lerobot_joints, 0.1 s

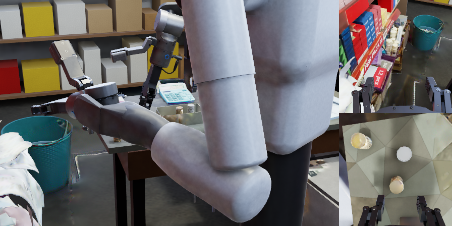R joints 59 31 -73 -76 35 63 30, 501 -113 69, 18 25 -95, 82 -58 0, 46. L joints 22 8 -3 -120 -8 24 -7, 464 215 178, 94 -16 -29, -16 -99 2, 72. Camera -447 791 569, 63 -68 -37, -73 -68 0
{"right_j1.pos": 59.0, "right_j2.pos": 30.9, "right_j3.pos": -72.5, "right_j4.pos": -76.2, "right_j5.pos": 35.0, "right_j6.pos": 62.5, "right_j7.pos": 29.5, "right_grip.pos": 63, "left_j1.pos": 22.0, "left_j2.pos": 7.7, "left_j3.pos": -2.5, "left_j4.pos": -119.8, "left_j5.pos": -7.7, "left_j6.pos": 24.1, "left_j7.pos": -7.4, "left_grip.pos": 100}

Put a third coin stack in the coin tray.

{"right_j1.pos": 59.1, "right_j2.pos": 29.4, "right_j3.pos": -72.3, "right_j4.pos": -75.3, "right_j5.pos": 35.0, "right_j6.pos": 63.1, "right_j7.pos": 28.9, "right_grip.pos": 64, "left_j1.pos": 22.0, "left_j2.pos": 7.7, "left_j3.pos": -2.5, "left_j4.pos": -119.8, "left_j5.pos": -7.7, "left_j6.pos": 24.1, "left_j7.pos": -7.4, "left_grip.pos": 100}
